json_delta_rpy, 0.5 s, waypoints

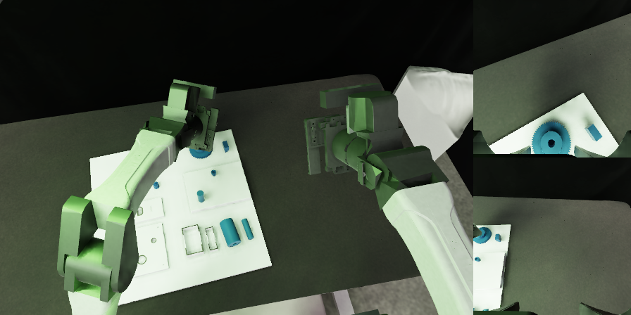R 334 -249 220, 72 1 -69, 0 -100 0, 74. L 524 -3 65, 60 -29 -74, -43 -90 0, 54. Camera 14 -4 827, 50 -9 -86, -19 -98 0

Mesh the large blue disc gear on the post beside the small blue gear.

{"right": {"rotation": {"roll": 0.0, "pitch": 0.1, "yaw": 0.0}}, "left": {"position": {"x": 6.8, "y": -1.8, "z": -32.5}, "rotation": {"roll": 0.6, "pitch": 1.5, "yaw": 0.0}}}
